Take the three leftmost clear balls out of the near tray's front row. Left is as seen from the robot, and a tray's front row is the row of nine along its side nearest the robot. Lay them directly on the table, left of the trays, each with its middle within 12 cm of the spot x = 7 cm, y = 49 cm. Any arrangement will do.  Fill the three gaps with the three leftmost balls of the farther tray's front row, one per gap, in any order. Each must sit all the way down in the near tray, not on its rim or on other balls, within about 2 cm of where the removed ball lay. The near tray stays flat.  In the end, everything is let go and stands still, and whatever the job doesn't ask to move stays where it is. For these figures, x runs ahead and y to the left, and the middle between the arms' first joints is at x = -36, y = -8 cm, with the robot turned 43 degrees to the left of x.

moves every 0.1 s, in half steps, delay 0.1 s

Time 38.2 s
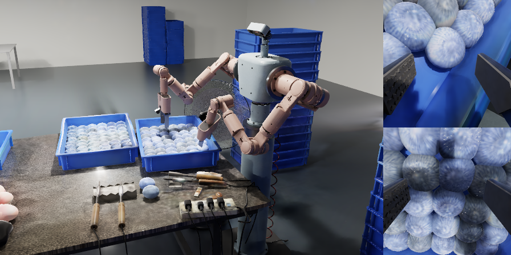C520 R459687774499600499466501594082e494653809 L519693718487583554563464569065e568662629

L499504502
L499504502
L499504502
L499504504
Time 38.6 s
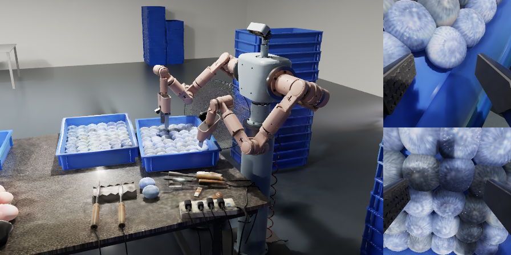C520 R459687774499600499466501594082e494653809 L518694718487583554563464569065e568662629

L499504504
hold
hold
hold
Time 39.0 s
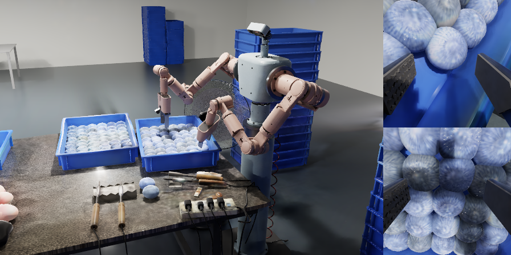C520 R459687774499600499466501594082e494653809 L518694719487583554562464569065e569663629

hold
L502504505
L503510510502500501500
L502512511
L502514511
L500516513
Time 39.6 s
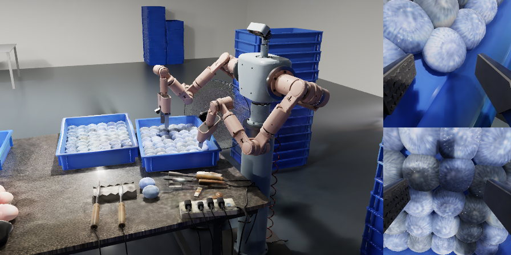C520 R459687774499600499466501594082e494653809 L518696720487583555562464569065e570663630

L500516513
L498516512
L498518512e513508516
L498518512e515510518
